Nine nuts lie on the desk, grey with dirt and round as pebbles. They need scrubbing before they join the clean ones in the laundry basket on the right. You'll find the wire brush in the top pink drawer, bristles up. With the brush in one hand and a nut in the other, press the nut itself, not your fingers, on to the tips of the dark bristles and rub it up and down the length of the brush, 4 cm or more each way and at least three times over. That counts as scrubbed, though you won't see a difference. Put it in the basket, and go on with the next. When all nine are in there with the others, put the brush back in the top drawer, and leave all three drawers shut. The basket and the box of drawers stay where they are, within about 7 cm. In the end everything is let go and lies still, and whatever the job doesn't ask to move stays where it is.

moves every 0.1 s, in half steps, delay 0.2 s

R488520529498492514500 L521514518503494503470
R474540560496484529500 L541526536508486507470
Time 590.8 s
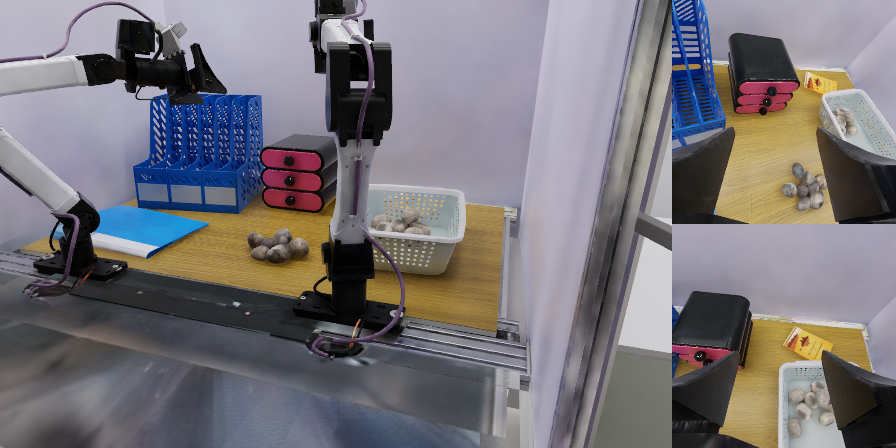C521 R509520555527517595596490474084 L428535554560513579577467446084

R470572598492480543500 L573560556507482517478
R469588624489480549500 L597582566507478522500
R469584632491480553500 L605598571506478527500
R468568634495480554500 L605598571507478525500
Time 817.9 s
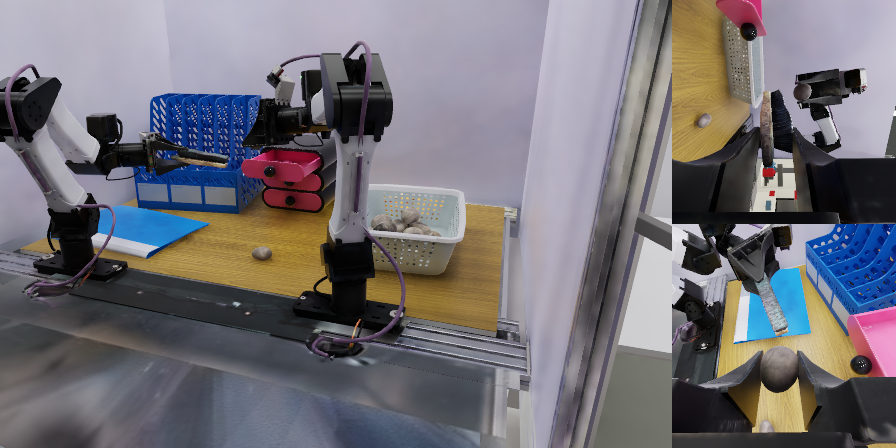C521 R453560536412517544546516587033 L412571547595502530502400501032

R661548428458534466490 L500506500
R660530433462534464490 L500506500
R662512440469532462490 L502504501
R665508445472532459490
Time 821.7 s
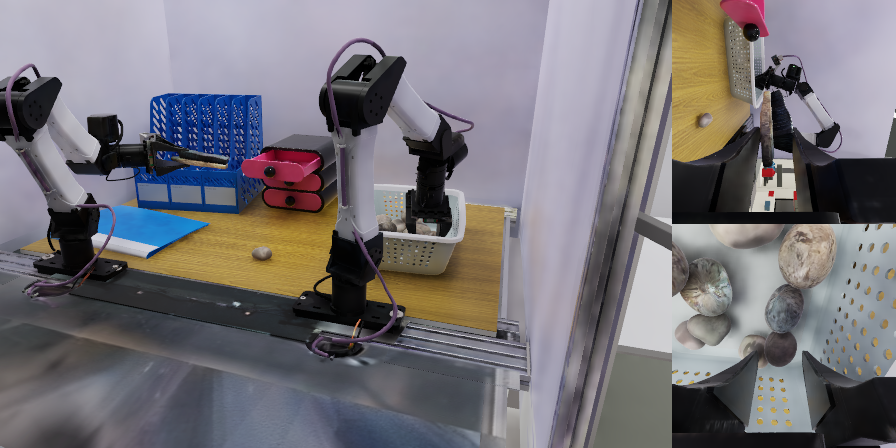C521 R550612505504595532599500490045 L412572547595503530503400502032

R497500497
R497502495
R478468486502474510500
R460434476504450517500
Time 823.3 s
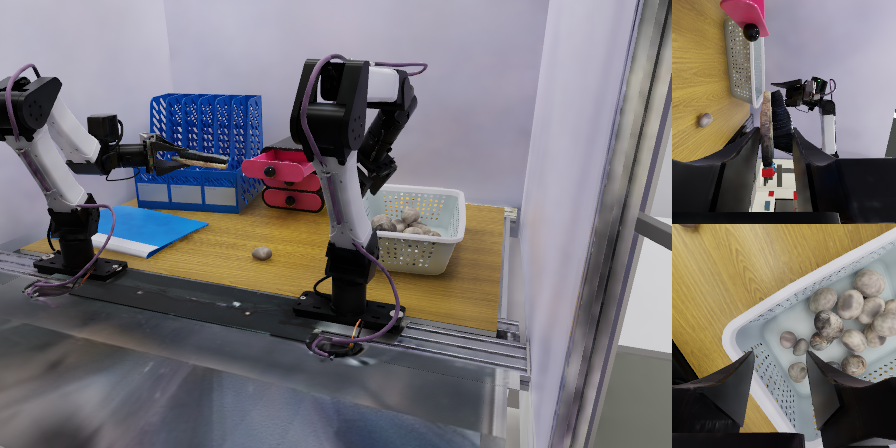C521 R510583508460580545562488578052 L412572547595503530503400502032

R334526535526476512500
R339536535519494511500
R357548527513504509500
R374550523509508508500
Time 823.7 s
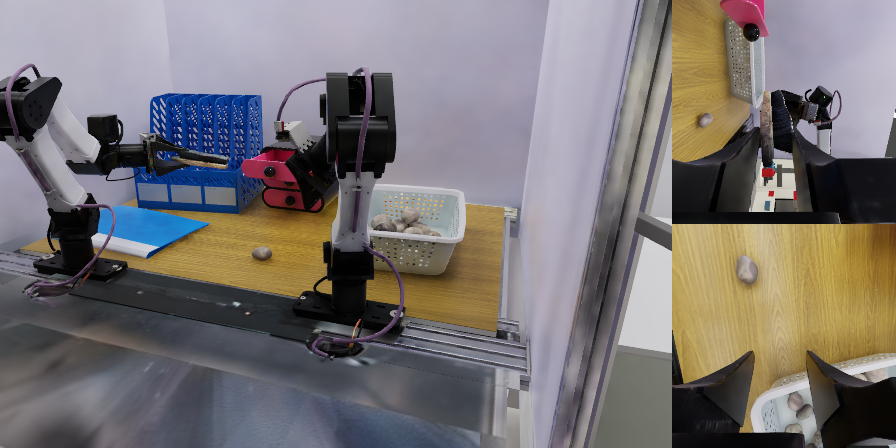C521 R485586510445574539537480591052 L412572547595503530503400502032

R410550515502508504500
R439544505499504502500
R471526506
R488514508505504504500
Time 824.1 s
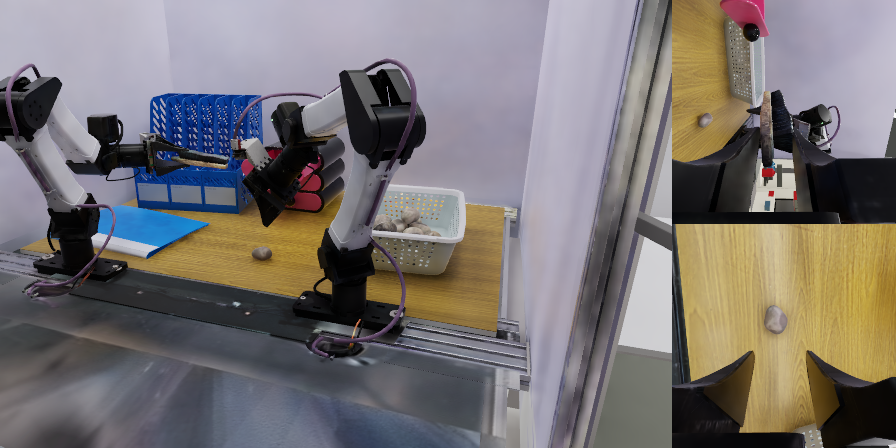C521 R461596508442574534530480593052 L412572547595503530503400502032

R496508507506504502500
R499508504
R500508503
R502510501
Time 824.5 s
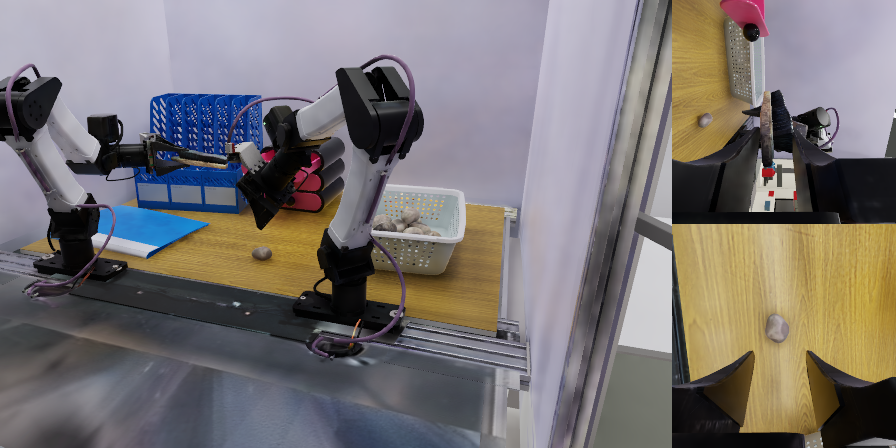C521 R459597509442574536531480593052 L412572547595503530503400502032

R502508501
hold
R499496504
R499494502
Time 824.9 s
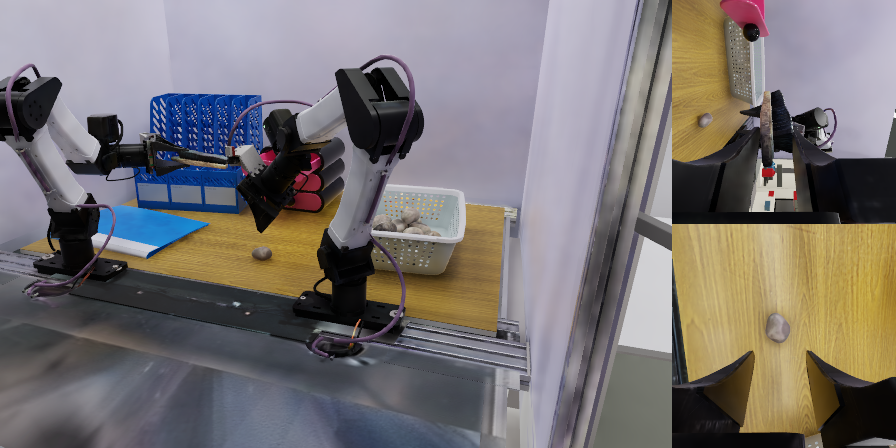C521 R459599509443574536532480593052 L412572547595503530503400502032

hold
hold
hold
R488526511490500496500
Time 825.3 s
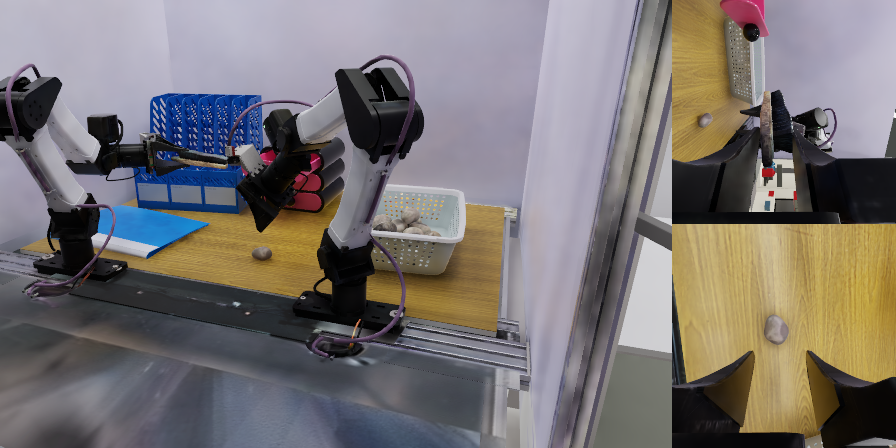C521 R459599509442573537532479592052 L412572547595503530503400502032

R475556523481500491500
R469588526471498485500
R465594528466498484500
R470570525474498488500
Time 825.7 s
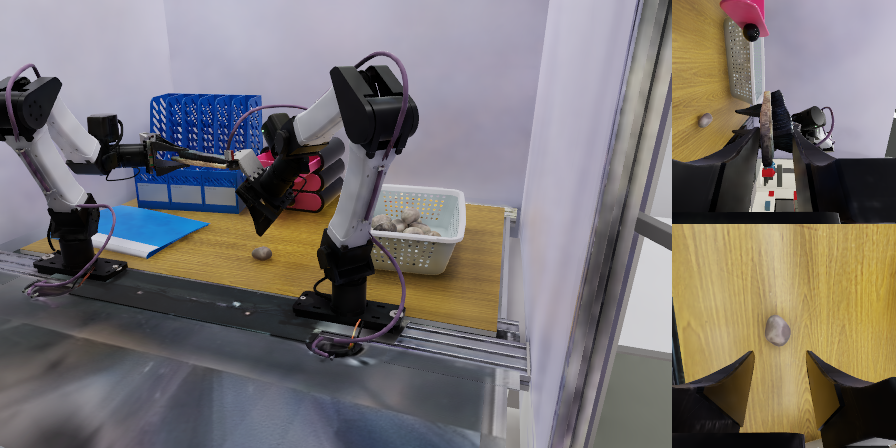C521 R459601510443575535532481593052 L412572547595503530503400502032

R472550526480498493500
R477532520487496497500
R482526511489496498500
R486516507492496501500
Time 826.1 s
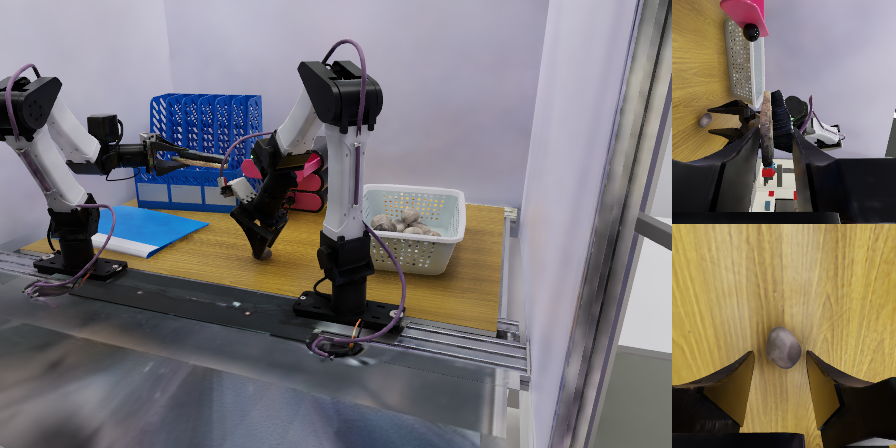C521 R456619512453586519531496595052 L412572547595503530503400502032

R486508507493496502500
R485502508496496502500
R488502505
R489502504
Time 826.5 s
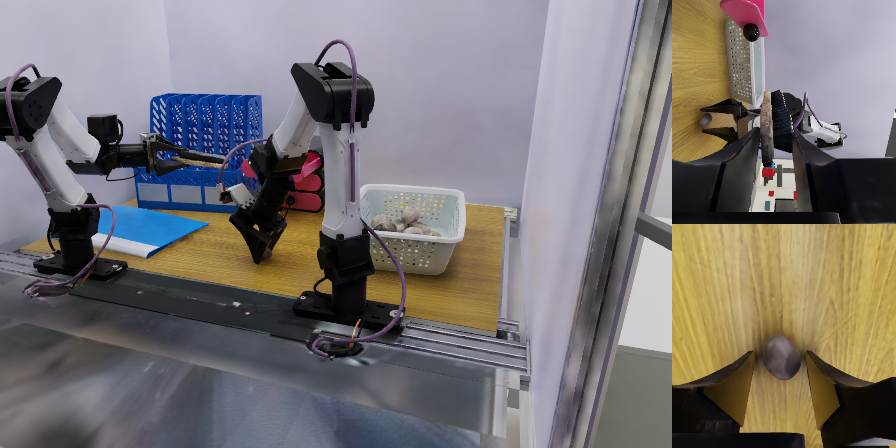C521 R456621513455588516531498595052 L412572547595503530503400502032

R490502502
R490502502
R493502499
R495502496
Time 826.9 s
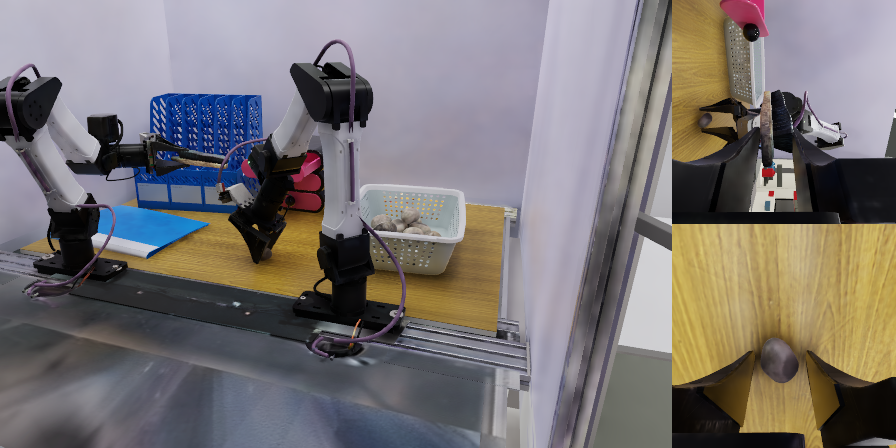C521 R455621514454587516531499595052 L412572547595503530503400502032

R498502493
R498502493
R500502494
R502502494
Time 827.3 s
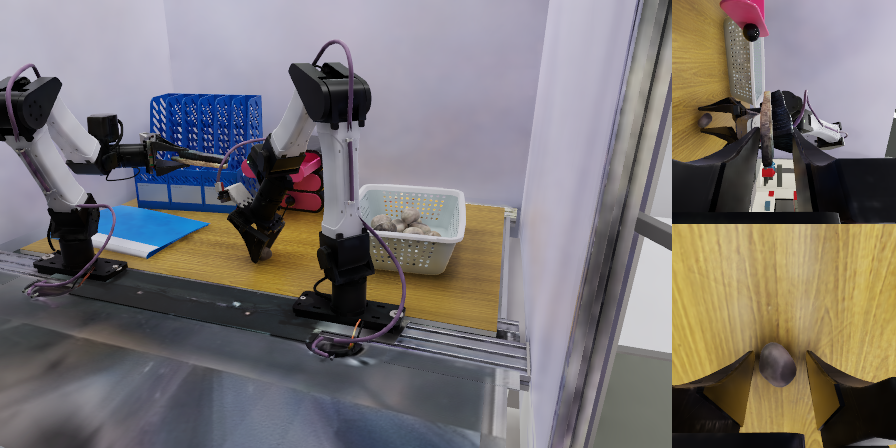C521 R454621514454587515530499595052 L412572547595503530503400502032

R501502496
R501502496
R501502496497500500460
R501502496497500500460
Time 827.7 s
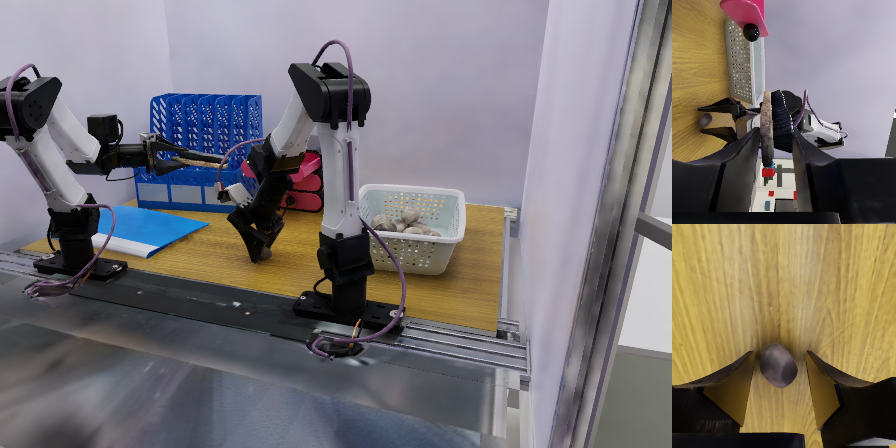C521 R454622514454587515530500595052 L412572547595503530503400502032

R501502496497500500460
R503502497498502499466
R503502497498502499466
R503502497500502500466
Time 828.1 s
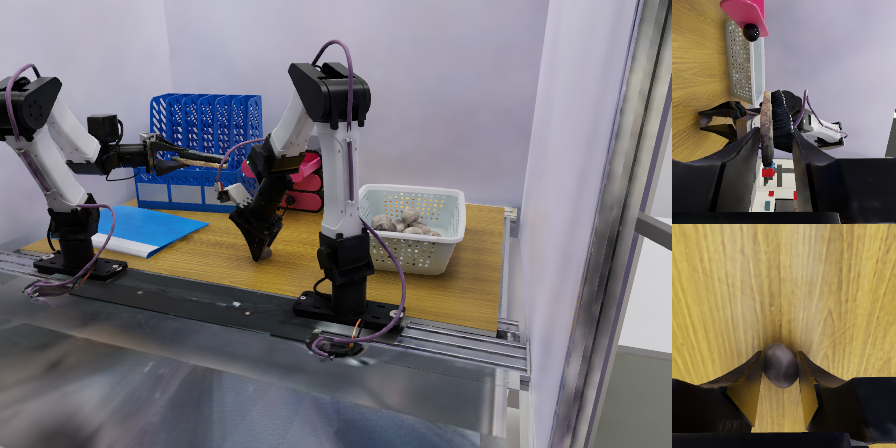C521 R454622514453587514529500596034 L412572547595503530503400502032

R495462488498496517490
R487424478495492536490
R481364486502490558490
R478314504515492574490
R474294536522494581490
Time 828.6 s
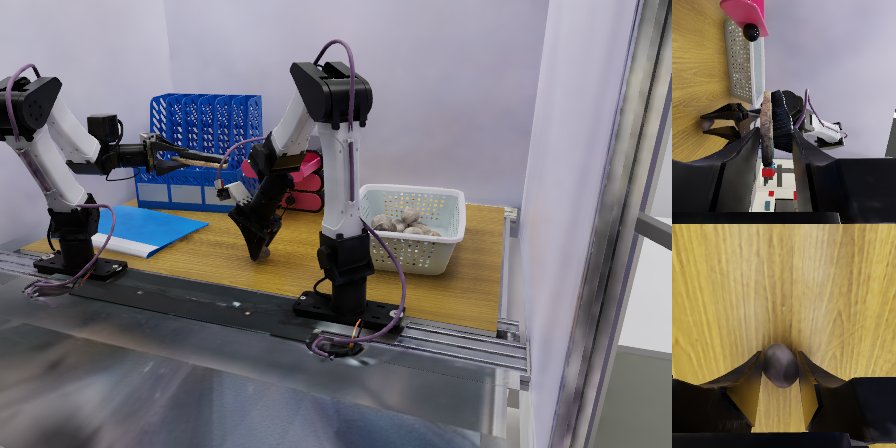C521 R453620512450586510528505596034 L412572547595503530503400502032

R466292558524492579490
R459298581524492576490
R458300591524492576490
R458298596526494576490
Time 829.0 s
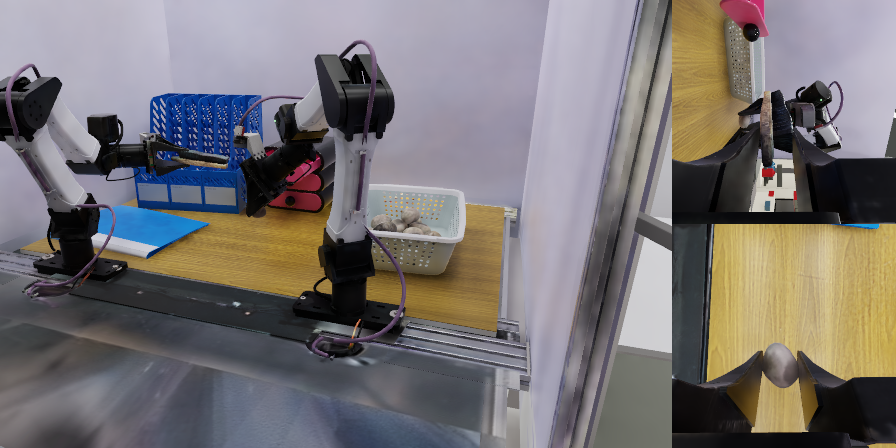C521 R451591518422560517526506596034 L412572547595503530503400502032

R462296605528494575490
R454310601529496570490
R444320597531498567490
R424384572527502551490
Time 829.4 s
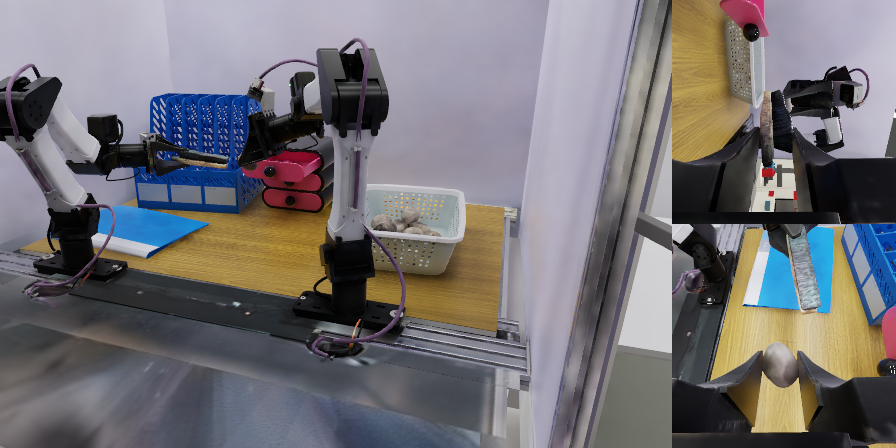C521 R445566533407529521524507597034 L412572547595503530503400502032

R404436552524504537490
R397472527519504524490
R401488519515504519490
R433490521512508513490
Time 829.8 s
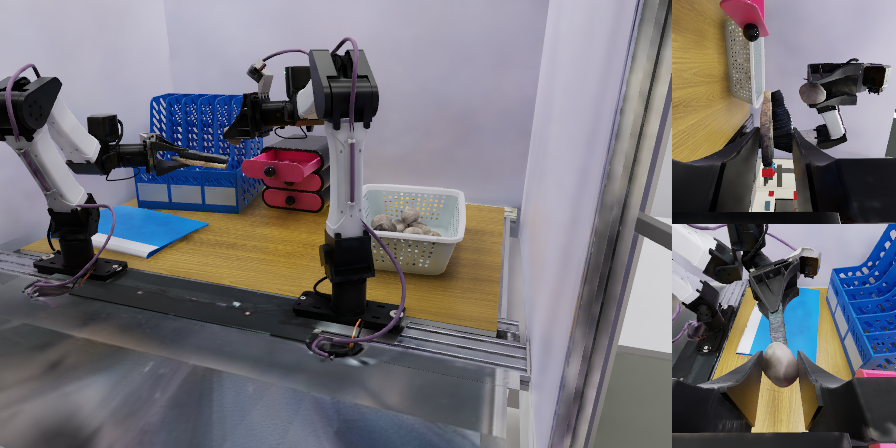C521 R433556542402507520520506598034 L412572547595503530503400502032

R456486523512508511490
R480472523513510509490
R493460523515510510490
R499460523515512510490
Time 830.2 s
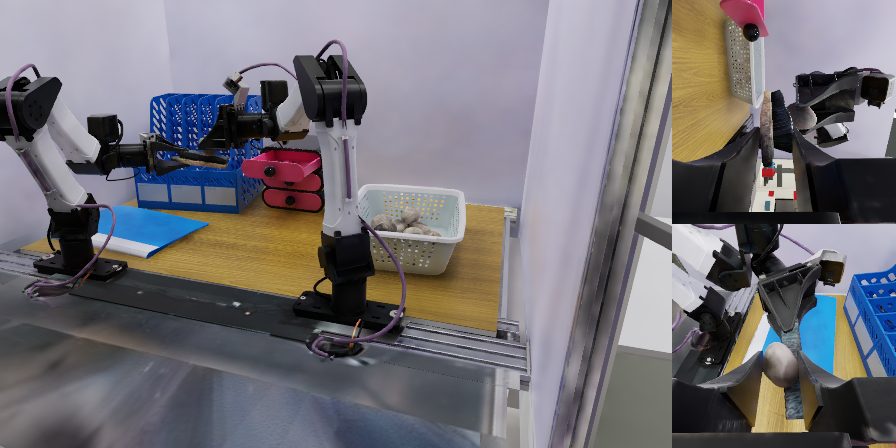C521 R421562541401506516516508598034 L412572547595503530503400502032

R499462520513510509490
R500464518513510509490
R500466518512510508490
R500468516512508508490
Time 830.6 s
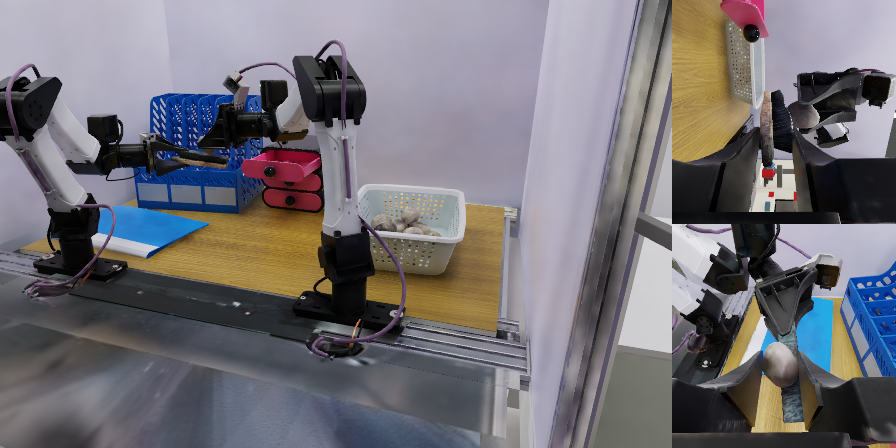C521 R421561542402504517517507598034 L412572547595503531503400502032

R499474510509506505490
R500482506507504504490
R500490500
R501494498
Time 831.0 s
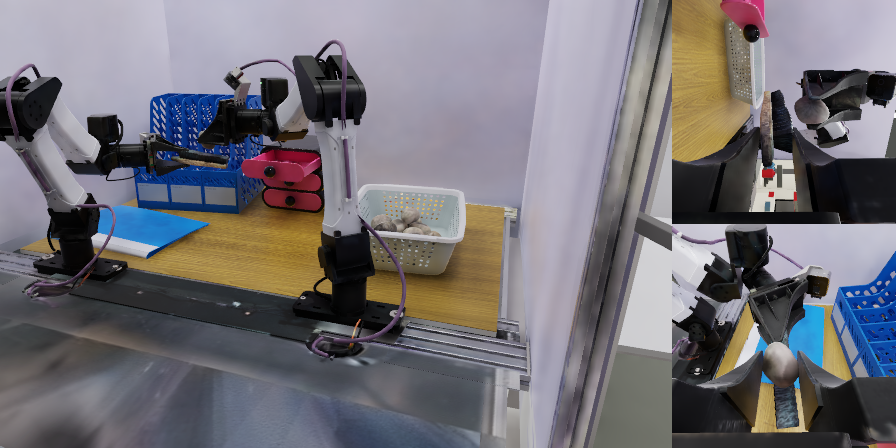C521 R421558544402501521521504598034 L412572547595503531503400502032

R500498497
R501498496
R501498496
R501498496
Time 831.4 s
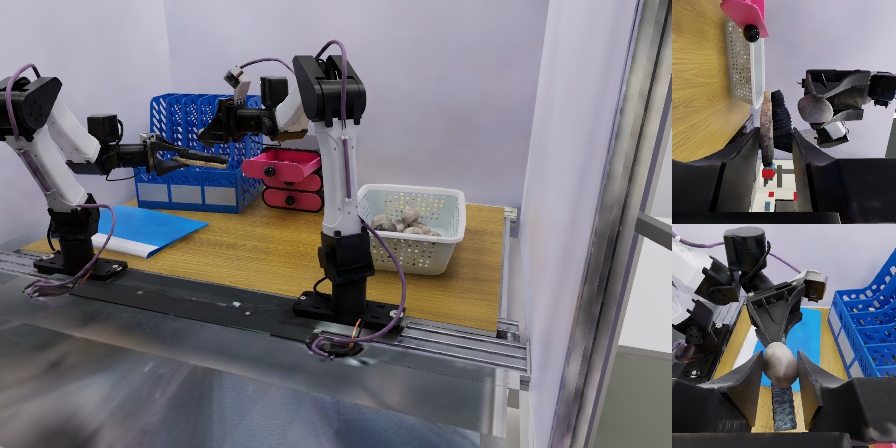C521 R421557545402500521521502598034 L412572547595503531503400502032

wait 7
R486518498496496499490
R472536502493492496490
R460550503490492494490
R458564508487492494490
R467572511485494492490
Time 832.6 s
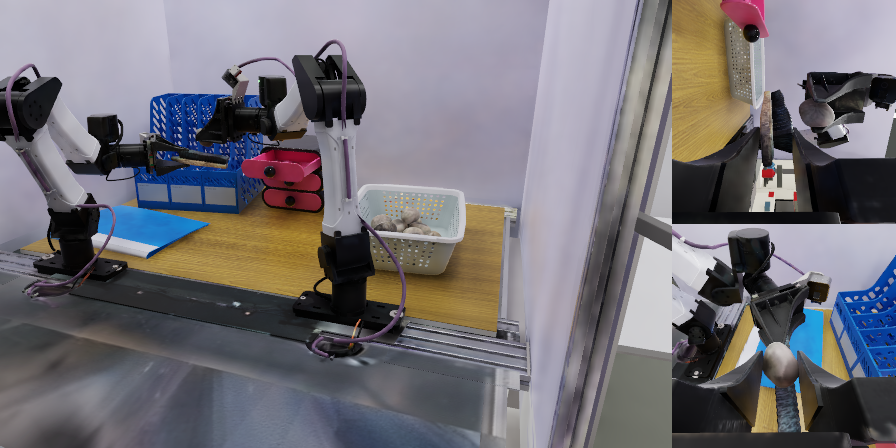C521 R419557544402500520520502598034 L412572547595503531503400502032

R479570511485496492490
R519556506487504494490
R549558498484508491490
R576562495482514490490
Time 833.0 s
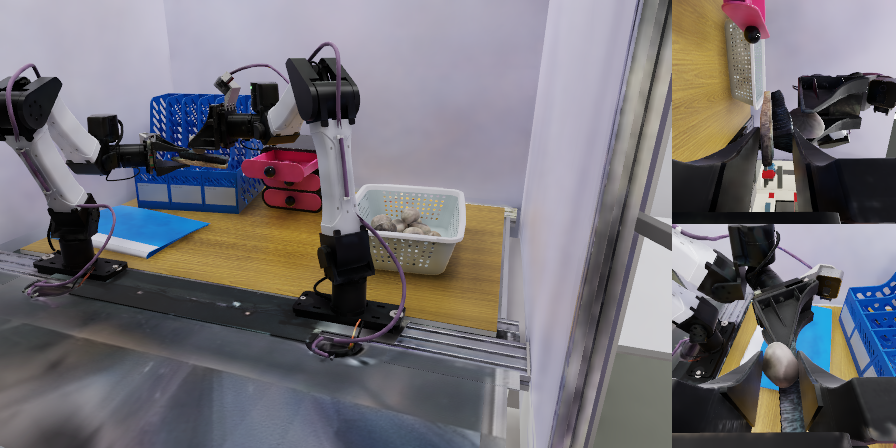C521 R415561543401502517517505598034 L412572547595503531503400502032

R594568492478518489490
R598566501477520490490
R587564501479518490490
R529550504484506494490
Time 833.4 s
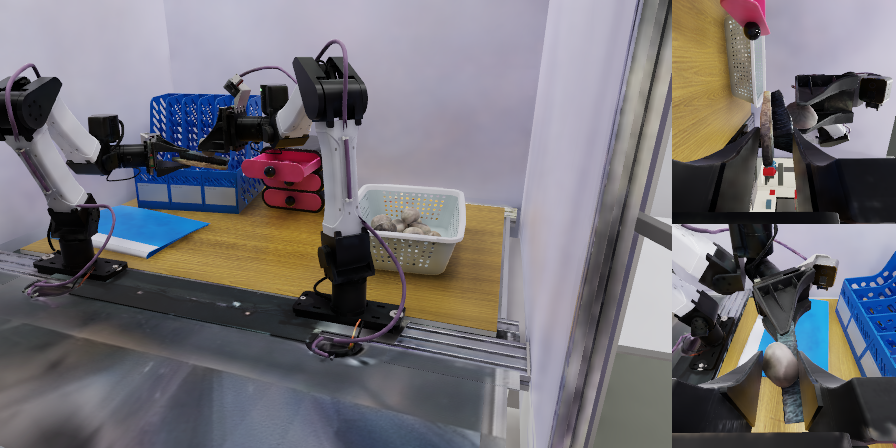C521 R423562541403503522522506597034 L412572547595503530503400501032

R478538507488494495490
R451534510491488495490
R443532514493488496490
R442534508493488496490
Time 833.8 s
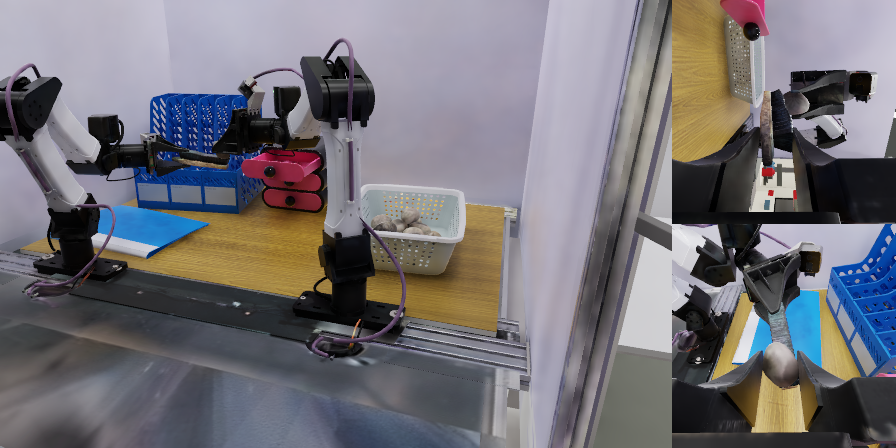C521 R430563542404504527527508596034 L412572547595503530503400502032

R447534506493488496490
R445534508493488496490
R445534508494488498490
R450534509494490498490
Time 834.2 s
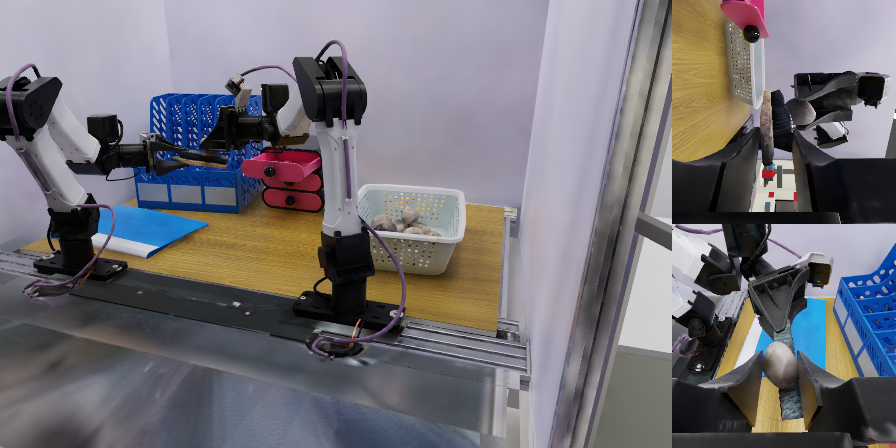C521 R421562543402503521521506598034 L412572547595503531503400502032

R451534508494490498490
R502544501491500495490
R551556497485508492490
R585562494484516491490
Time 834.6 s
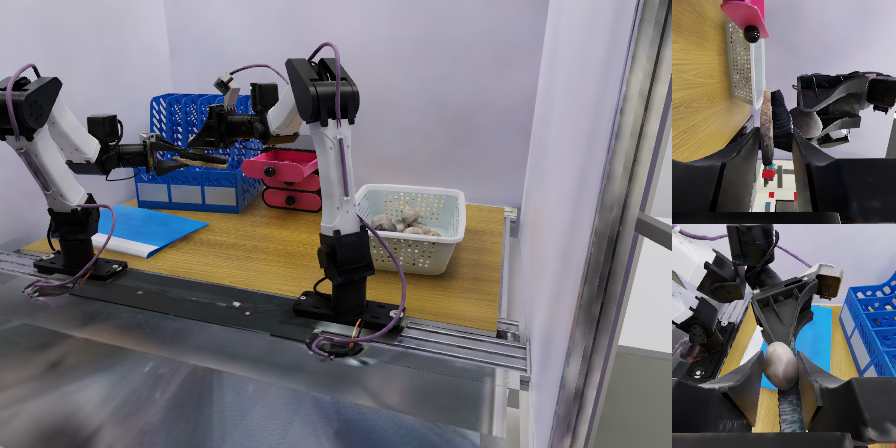C521 R414561544401502517517505598034 L412572547595503531503400502032

R603566492479518490490
R599564502479520490490
R585560503481518491490
R526546504485506492490
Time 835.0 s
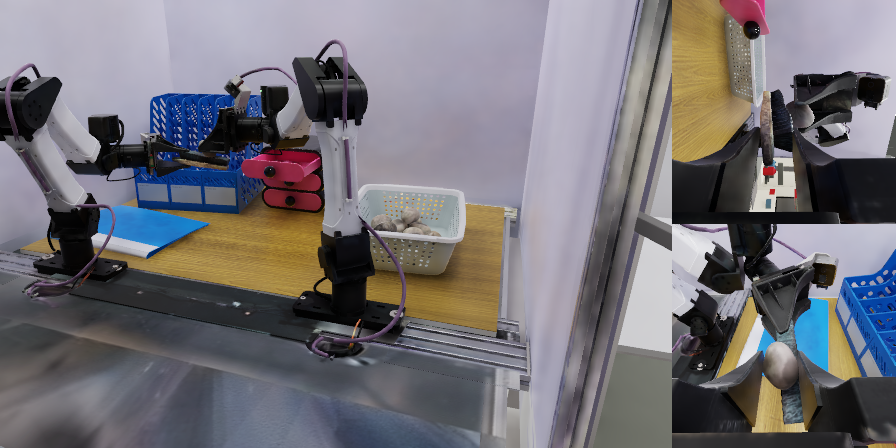C521 R424563542403503523523506597033 L412572546596503529503400502032

R478534507488494495490
R451530510491488495490
R443528514493486496490
R442532508494488498490
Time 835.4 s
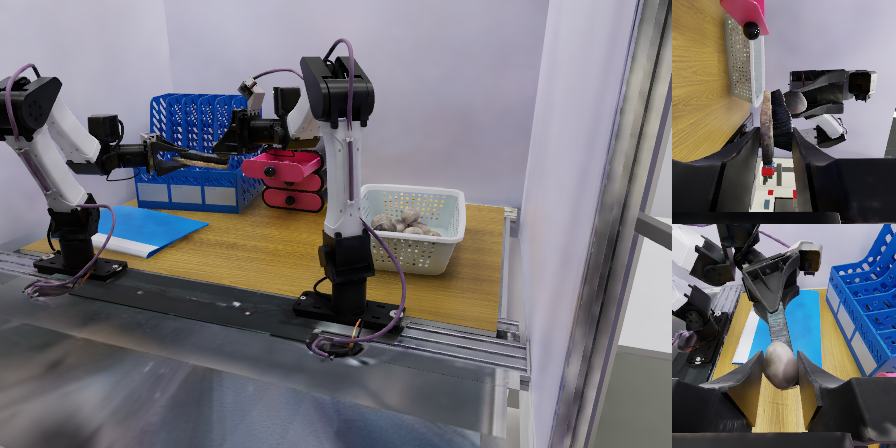C521 R429563542404504527527508596033 L412572547595503530503400502032

R448532508494488498490
R448532508494490498490
R447530509497488497490
R448530508497490497490
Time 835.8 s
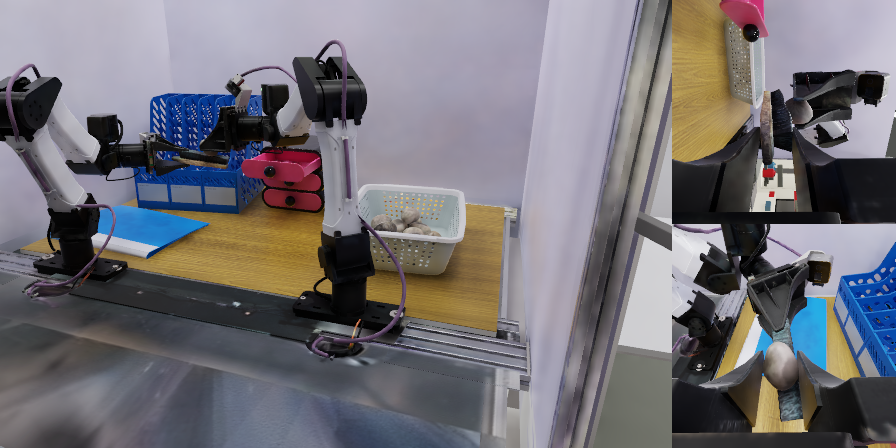C521 R421562543402503521521507597033 L412572547595503531503400501031

R450530509497490497490
R503542505491500495490
R554554499485510492490
R588560497484516491490
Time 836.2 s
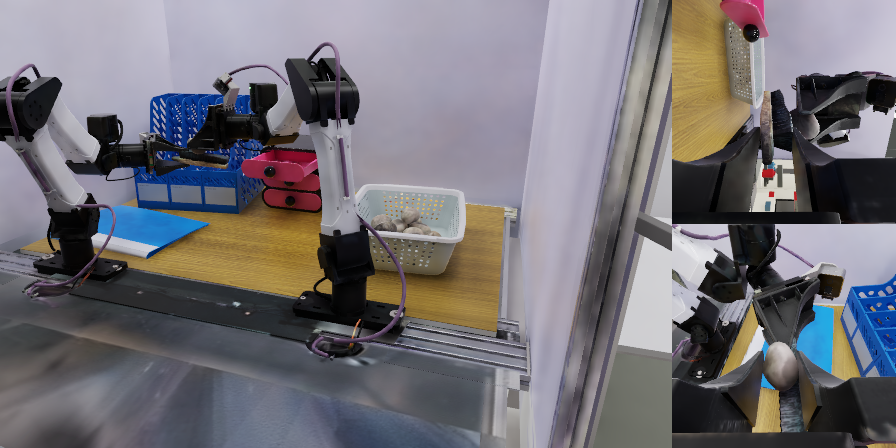C521 R414561543401502516516506598033 L412572547595503531503400502031

R606564494479520490490
R601562503479520490490
R585558503481518491490
R526544504487504494490
